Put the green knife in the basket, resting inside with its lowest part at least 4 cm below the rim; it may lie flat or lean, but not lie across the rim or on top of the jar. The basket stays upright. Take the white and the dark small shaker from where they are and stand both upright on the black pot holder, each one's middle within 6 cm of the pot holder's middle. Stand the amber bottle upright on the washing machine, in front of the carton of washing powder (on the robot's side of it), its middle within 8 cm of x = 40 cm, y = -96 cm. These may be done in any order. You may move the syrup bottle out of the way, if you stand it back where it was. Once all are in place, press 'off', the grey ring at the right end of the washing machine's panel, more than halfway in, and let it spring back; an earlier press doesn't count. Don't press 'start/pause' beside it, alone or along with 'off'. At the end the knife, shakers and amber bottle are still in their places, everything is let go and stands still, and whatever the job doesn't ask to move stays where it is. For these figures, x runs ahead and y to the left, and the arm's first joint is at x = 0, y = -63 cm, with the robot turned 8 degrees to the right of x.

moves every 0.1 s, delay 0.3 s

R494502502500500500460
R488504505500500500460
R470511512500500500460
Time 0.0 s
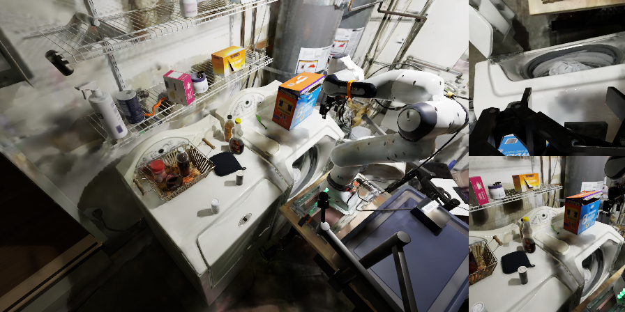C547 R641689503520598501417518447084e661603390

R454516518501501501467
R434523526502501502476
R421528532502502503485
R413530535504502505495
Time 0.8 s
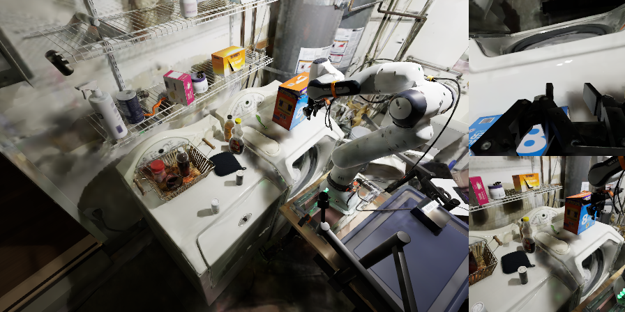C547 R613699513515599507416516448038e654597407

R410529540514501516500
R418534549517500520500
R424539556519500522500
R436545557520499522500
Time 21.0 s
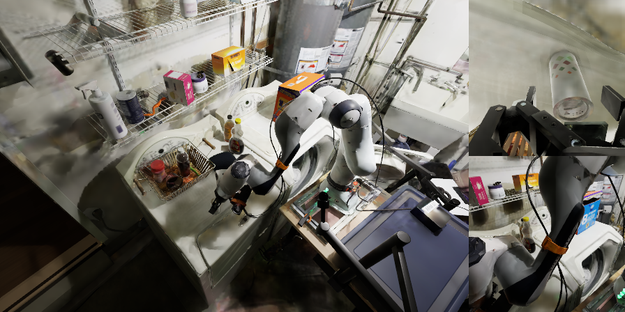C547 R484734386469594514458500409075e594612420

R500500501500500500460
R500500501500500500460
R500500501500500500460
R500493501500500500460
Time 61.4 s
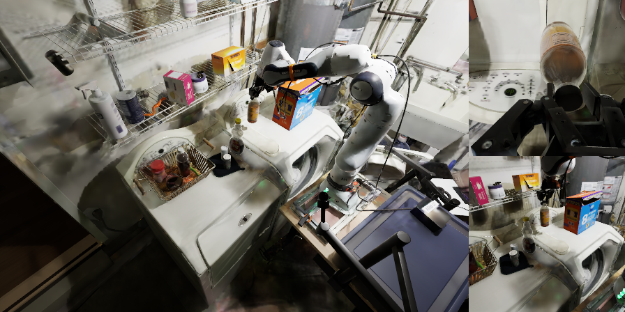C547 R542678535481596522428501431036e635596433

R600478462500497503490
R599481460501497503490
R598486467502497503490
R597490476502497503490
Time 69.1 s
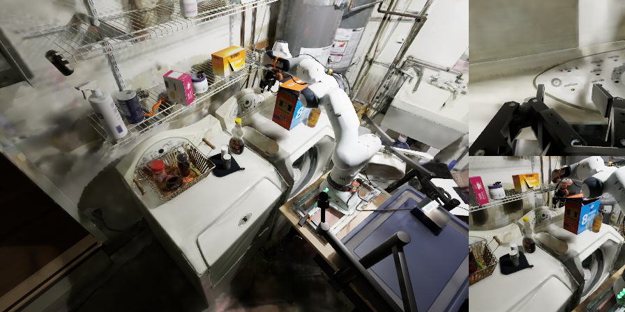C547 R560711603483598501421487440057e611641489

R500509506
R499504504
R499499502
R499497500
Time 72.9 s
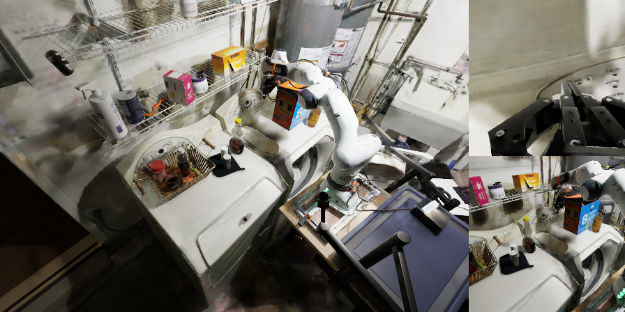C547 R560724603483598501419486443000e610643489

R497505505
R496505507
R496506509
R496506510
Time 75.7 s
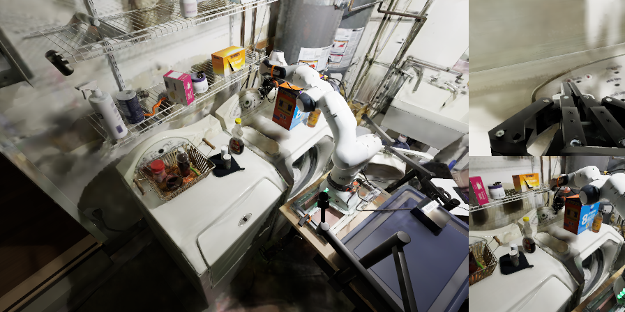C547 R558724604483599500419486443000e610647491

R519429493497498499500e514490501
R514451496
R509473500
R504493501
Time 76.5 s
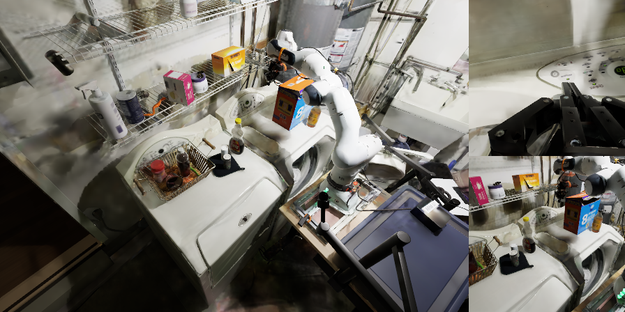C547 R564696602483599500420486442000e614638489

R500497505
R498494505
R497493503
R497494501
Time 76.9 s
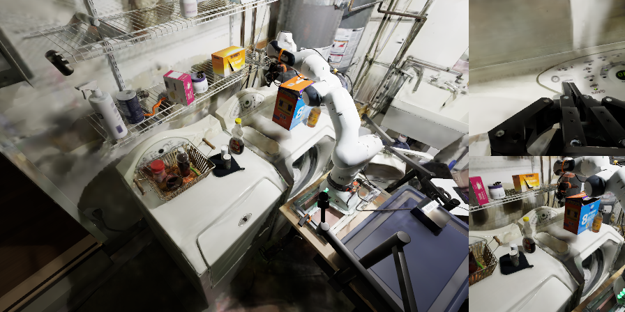C547 R565699601484599497420485442000e615640490

R498497500
hold
hold
hold
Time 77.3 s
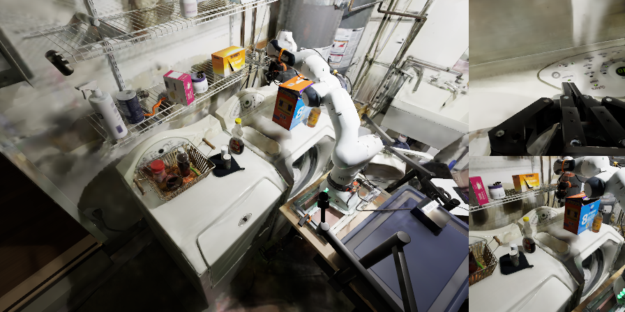C547 R564697602483599499420486442000e615641491

hold
hold
hold
hold
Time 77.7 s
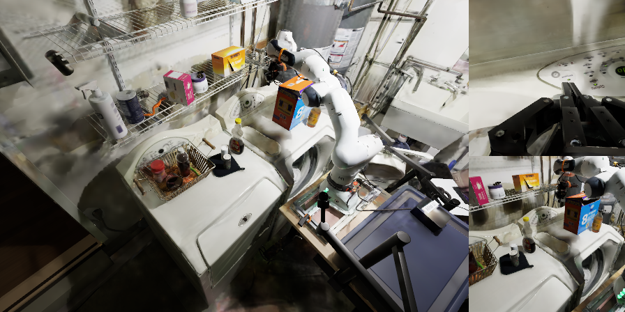C547 R564697602484599499420486442000e615641491

R500500499500500500540
R500500499500500500540
R500500499500500500540
R500500499500500500540
R500500499500500500540
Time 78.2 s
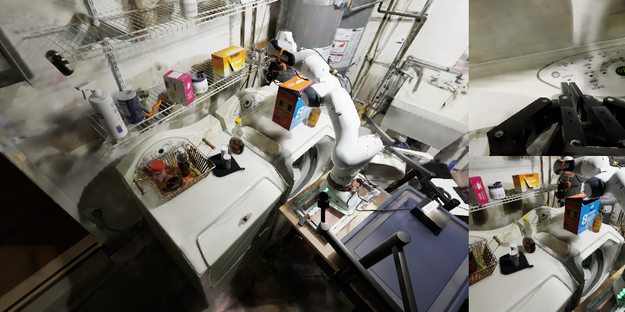C547 R564697602484599499420486442012e615641491

R500500499500500500540
R500500499500500500540
R500500499500500500536
R500499500500500500527
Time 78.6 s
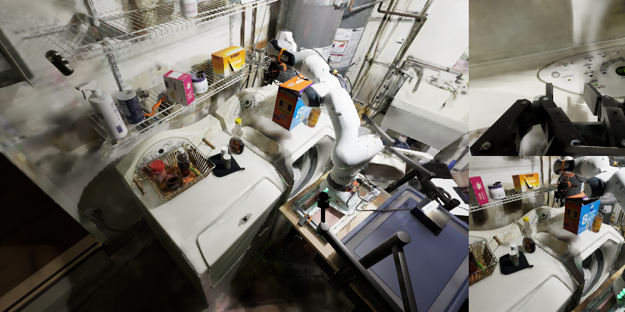C547 R564697602484599498420486442047e615641491

R500499500500500500519
R500499500501500500510
hold
hold
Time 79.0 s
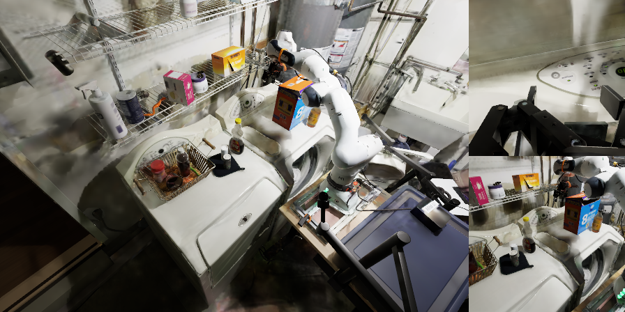C547 R564697602484599498420486442082e615641491

R501498501
R501498501
hold
hold
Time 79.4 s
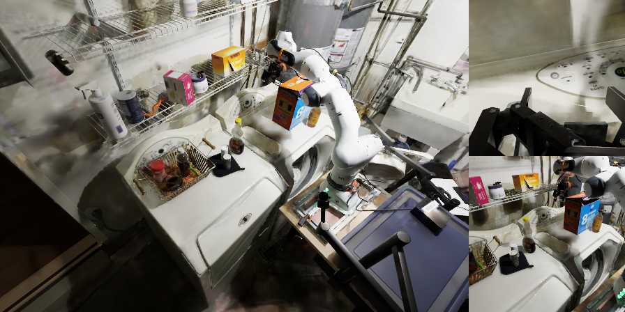C547 R564697602484599498420486442083e615641490

hold
hold
hold
hold
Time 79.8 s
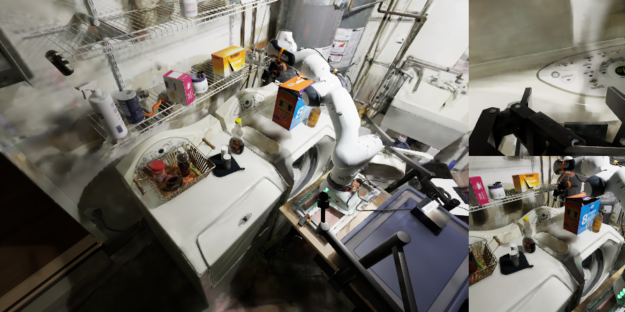C547 R564697602483599499420486442083e614640490

hold
hold
hold
hold
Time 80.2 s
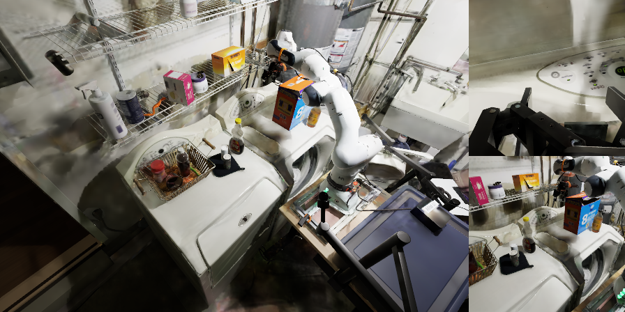C547 R564697602484599499420486442083e614640490

hold
hold
hold
hold
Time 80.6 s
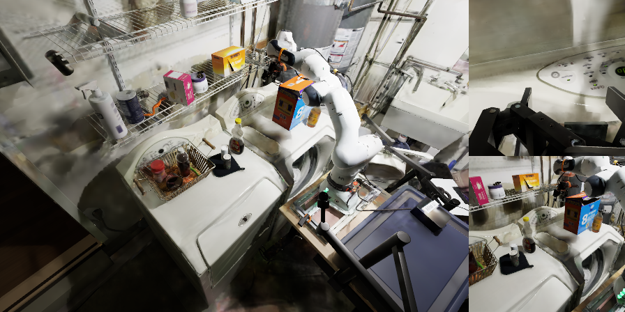C547 R564697602484599499420486442083e614640490

hold
hold
hold
hold
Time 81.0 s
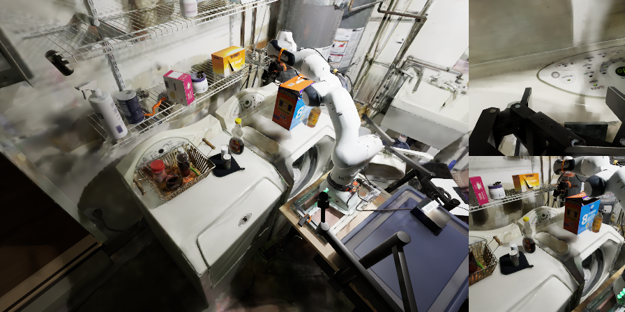C547 R564697602484599499420486442083e614640490

done
